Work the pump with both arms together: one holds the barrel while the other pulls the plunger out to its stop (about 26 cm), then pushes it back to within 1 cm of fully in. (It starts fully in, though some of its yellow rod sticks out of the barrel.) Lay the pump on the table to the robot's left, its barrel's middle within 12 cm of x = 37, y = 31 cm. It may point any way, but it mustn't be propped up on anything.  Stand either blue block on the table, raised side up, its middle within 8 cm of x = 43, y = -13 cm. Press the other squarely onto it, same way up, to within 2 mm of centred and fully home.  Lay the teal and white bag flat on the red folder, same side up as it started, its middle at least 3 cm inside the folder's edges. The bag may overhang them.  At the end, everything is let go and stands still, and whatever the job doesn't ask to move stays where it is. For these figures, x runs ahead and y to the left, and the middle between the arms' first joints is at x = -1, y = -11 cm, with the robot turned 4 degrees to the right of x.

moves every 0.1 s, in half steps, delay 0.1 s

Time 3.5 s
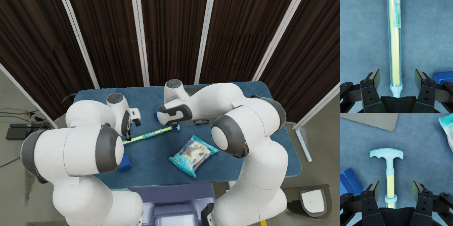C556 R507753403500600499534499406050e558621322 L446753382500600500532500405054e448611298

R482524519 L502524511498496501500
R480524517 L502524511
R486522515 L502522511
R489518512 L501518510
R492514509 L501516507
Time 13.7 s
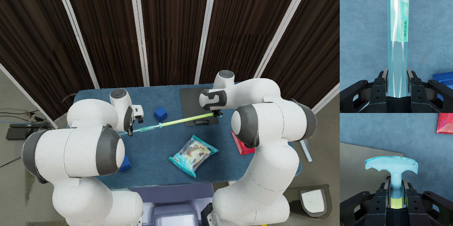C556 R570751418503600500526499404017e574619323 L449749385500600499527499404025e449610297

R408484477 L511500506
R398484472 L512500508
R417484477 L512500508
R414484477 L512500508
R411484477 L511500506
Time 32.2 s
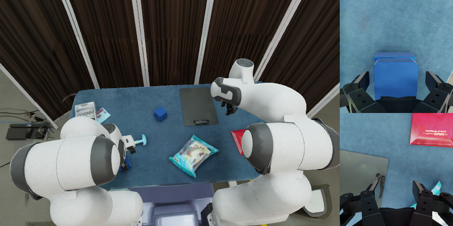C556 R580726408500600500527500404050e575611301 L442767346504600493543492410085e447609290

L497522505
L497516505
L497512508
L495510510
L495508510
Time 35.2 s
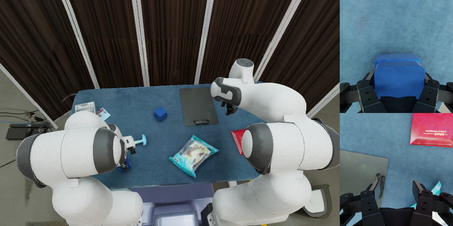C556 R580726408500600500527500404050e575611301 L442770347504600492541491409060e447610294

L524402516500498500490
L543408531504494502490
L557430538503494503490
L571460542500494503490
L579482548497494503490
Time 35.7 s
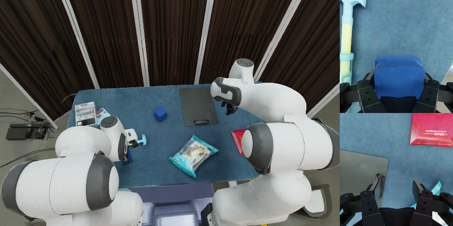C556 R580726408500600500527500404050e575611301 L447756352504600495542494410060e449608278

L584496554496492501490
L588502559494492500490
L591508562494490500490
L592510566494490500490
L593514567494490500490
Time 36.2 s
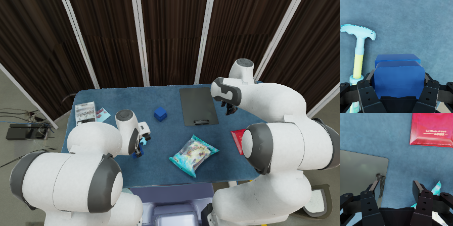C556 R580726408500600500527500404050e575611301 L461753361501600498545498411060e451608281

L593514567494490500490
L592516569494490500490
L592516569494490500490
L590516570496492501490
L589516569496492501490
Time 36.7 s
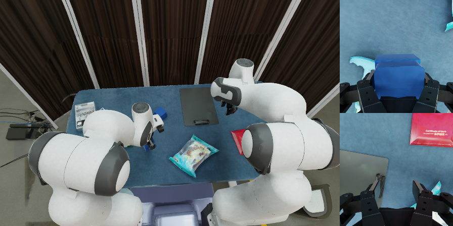C556 R580726408500600500527500404050e575611301 L477753371502600500549499413060e454610291

L589516569496492501490
L589516569494492502490
L587516570495492504490
L586528568495492504490
L583540565494492502490
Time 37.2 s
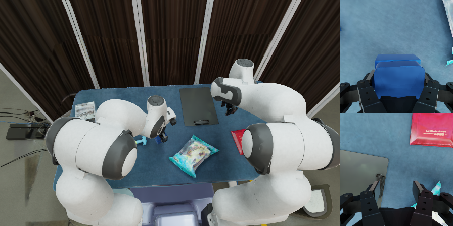C556 R580726408500600500527500404050e575611301 L492753382502600502552501415060e457612302

L577548561493494504490
L555542548493494504490
L533552535493496504490
L515556524493496504490
L504556517494498502490
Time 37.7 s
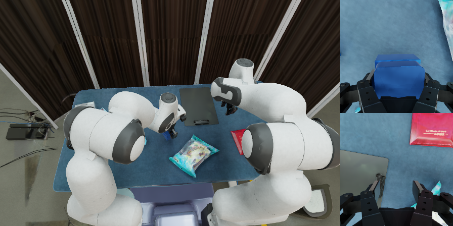C556 R580726408500600500527500404050e575611301 L503758389501600502554501416060e461617313

L502554517
L506548519
L507542520
L507538520
L507536520
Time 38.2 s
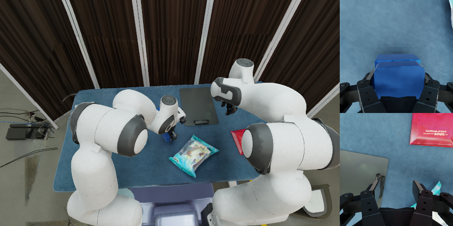C556 R580726408500600500527500404050e575611301 L503765389501600500554500416060e462620318

L506536519
L506534519
L506530519
L506524519
L506518519
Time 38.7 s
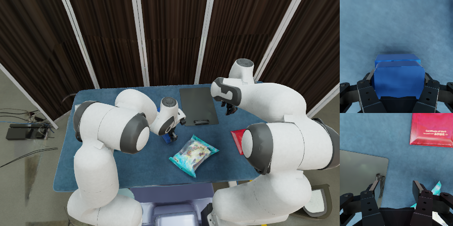C556 R580726408500600500527500404050e575611301 L503768389501600500554500416060e463622321

L504516517
L504514517
L505514514
L504512510
L502508506
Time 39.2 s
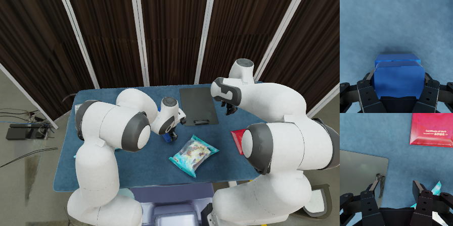C556 R580726408500600500527500404050e575611301 L504769391500600500555500416060e463623323

hold
hold
hold
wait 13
L500502497500500500525
L500502497500500500525
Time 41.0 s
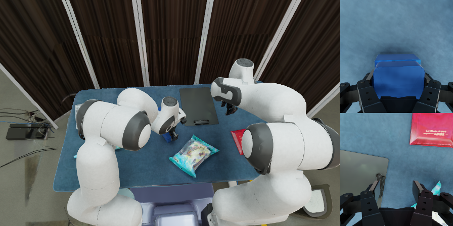C556 R580726408500600500527500404050e575611301 L504770392500600500555500416060e463624324

L500502497500500500525
L500498500500500500518
L500492503500500500509
L500486506
L500486506
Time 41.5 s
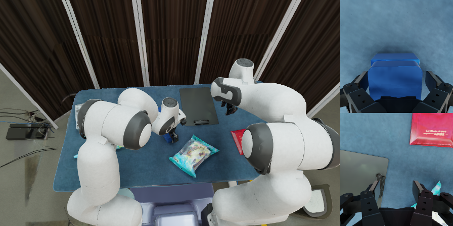C556 R580726408500600500527500404050e575611301 L504772391500600499555499416085e464624325

L500488503
L497490500
L497492497
L496494495
L495496494
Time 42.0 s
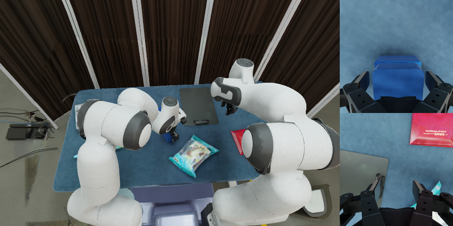C556 R580726408500600500527500404050e575611301 L505770392500600500555500416085e463624324

L496456493
L496416493
L496380498
L497358503
L485386529500498497500
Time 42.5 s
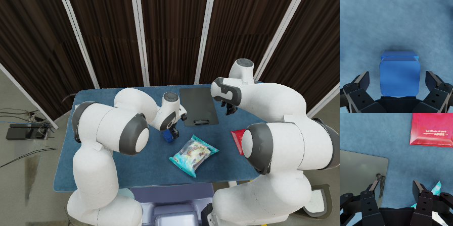C556 R580726408500600500527500404050e575611301 L504760393499600500556501417085e462620319

L477424552500494497500
L474464562497494497500
L473496576495492497500
L474514586493492495500
L478522591493492495500
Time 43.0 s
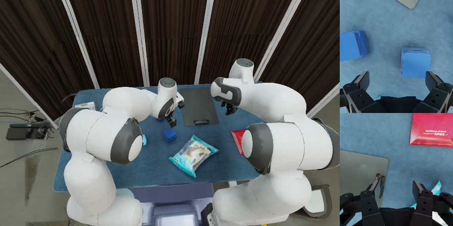C556 R580726408500600500527500404050e575611301 L498745402498600502560503420085e459616312

L479528595493492495500
L481532596493492495500
L485532593496494495500
L491528572496496495500
L496534559496498495500
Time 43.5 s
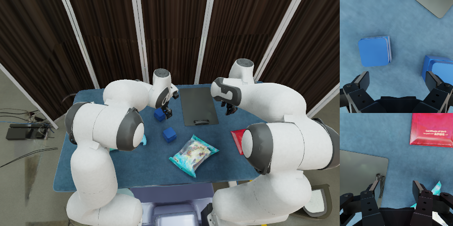C556 R580726408500600500527500404050e575611301 L493747417498600502565502424085e459621321

L497538548495498497500
L498540544495498497500
L497538540
L497536537
L498532531497498497500
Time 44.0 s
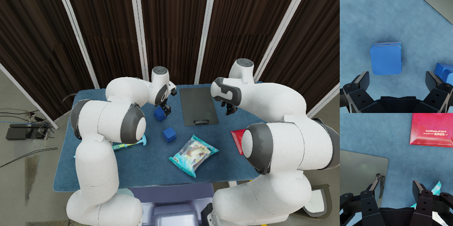C556 R580726408500600500527500404050e575611301 L491751423499600501567502426085e459626328

L498528528
L498526528
L500526527
L500524527
L501522523
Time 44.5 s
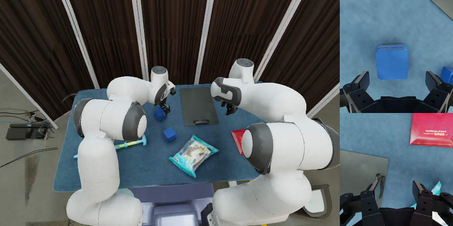C556 R580726408500600500527500404050e575611301 L490753426499600501568501427085e459628330

L503520519
L503518516
L503516513
L502514511
L501510507
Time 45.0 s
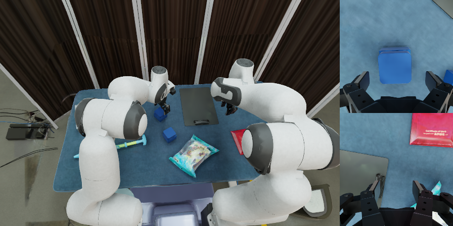C556 R580726408500600500527500404050e575611301 L490755428499600501568501427085e459630332

L503504503
L504500499
L505496496
L506496495
L503496495
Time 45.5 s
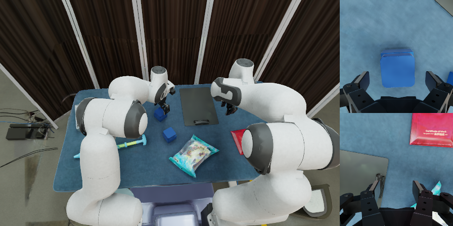C556 R580726408500600500527500404050e575611301 L490757429500600500567500426085e459631334

L502496496
L500496497
L499496496
L497496497
L497496497
L497496497
L500496497
L500496497
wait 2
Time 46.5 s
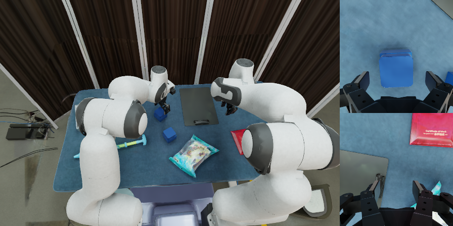C556 R580726408500600500527500404050e575611301 L490756429500600500567500426085e459631334

hold
L499502496
L499502496
L499502496
L497514497500494500500
L494526500500490500500
L494542502500490500500
L495552507501490502500
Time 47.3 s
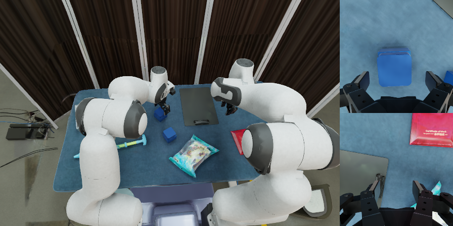C556 R580726408500600500527500404050e575611301 L490757428500600499568499427085e459631334

L498556513503492500500
L500548516506494500500
L502542517506496500500
L501538520506496500500
L501534520506496500500
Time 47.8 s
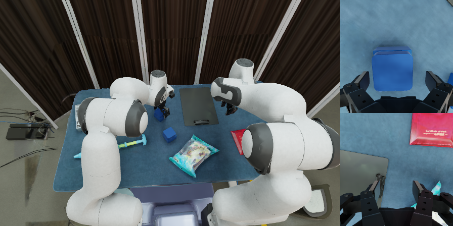C556 R580726408500600500527500404050e575611301 L489763426500600497569497428085e459633336

L501534520507496502500
L500534521507496502500
L501536523507496502500
L501534523507496502500
L501528523507496502500
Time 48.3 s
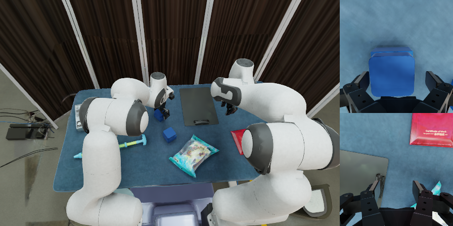C556 R580726408500600500527500404050e575611301 L489767426501600497570497428085e459635337

L501522523507496502500
L501516523507496502500
L503514524507496502500
L501514520507496502500
L503510516
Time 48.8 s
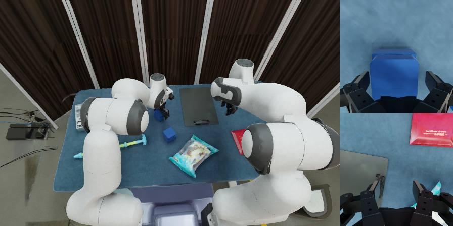C556 R580726408500600500527500404050e575611301 L489769427501600498571498429085e459636338

L504508510
L501502507
L498498504
L496498501
L496498498
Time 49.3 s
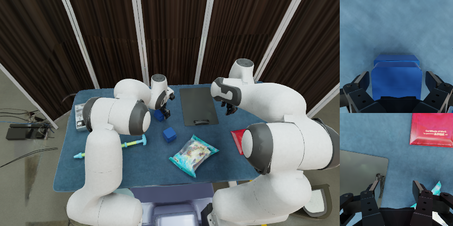C556 R580726408500600500527500404050e575611301 L490770429501600500571500430085e460637339

L497498497
hold
hold
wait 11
L499498496498502501460
L499498496498502501460
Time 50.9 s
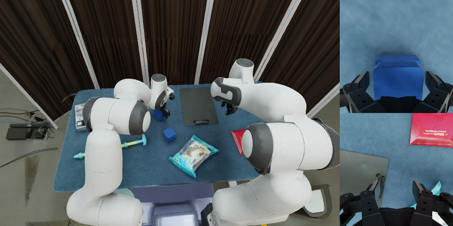C556 R580726408500600500527500404050e575611301 L489770429500600500571500430083e460637339

L499498496497500500460
L500498497497500500460
L500498497497500500460
L500500497499500498460
L502498499499500498460
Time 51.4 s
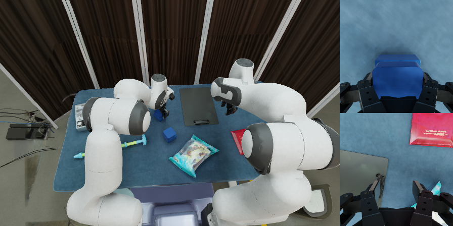C556 R580726408500600500527500404050e575611301 L489770429500600500571500429059e460637339

L502498499499500498460
hold
hold
hold
hold
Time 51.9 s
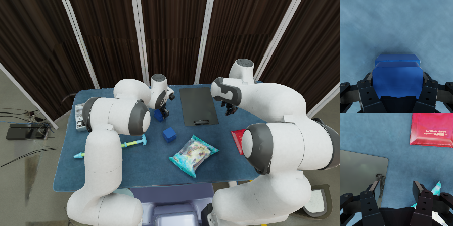C556 R580726408500600500527500404050e575611301 L489770429500600500571500429059e460637339

L500456500
L500412500
L502374499
L505350496
L516378467497506500490
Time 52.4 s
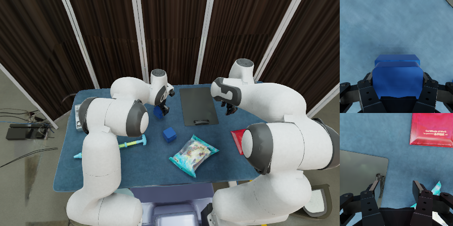C556 R580726408500600500527500404050e575611301 L489759429499600499571500430059e459632335

L527416439493510498490
L531456423490512498490
L535488409487514498490
L536502405486516499490
L536506405486516499490
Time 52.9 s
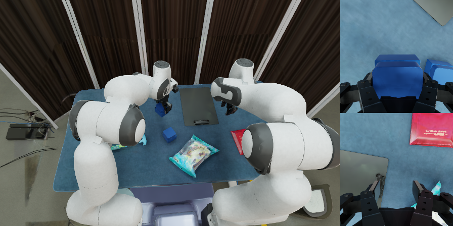C556 R580726408500600500527500404050e575611301 L494744419499600495567497426059e459624325

L539504405487516501490
L539500408489516499490
L536498416489514499490
L527496431492512499490
L521506448493510498490
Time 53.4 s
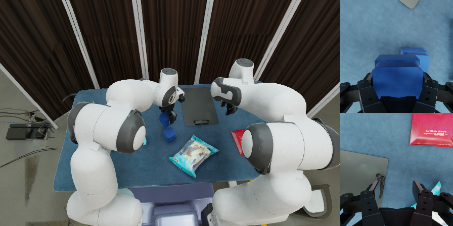C556 R580726408500600500527500404050e575611301 L500745403497599486560491421059e460620319

L516516460496506498490
L513522470497504497490
L513524475
L514522483499504496490
L516520488
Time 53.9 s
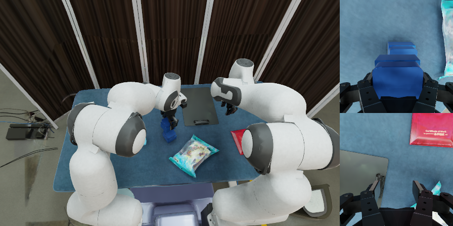C556 R580726408500600500527500404050e575611301 L502747396495598482558488419059e461619317

L518520493502502496490
L519522494503502495490
L519522494503502495490
L519520497503502495490
L517516501503502495490
